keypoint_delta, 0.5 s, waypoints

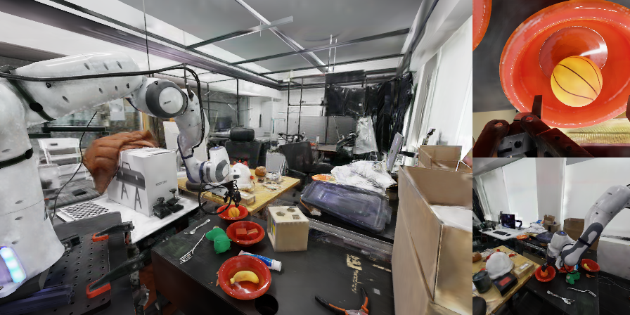R -27 461 958, 18 95 25, -76 -2 64, 78. Camera 558, 0 20 98, 100 0 0

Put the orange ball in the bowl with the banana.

R508536512503500499496500504
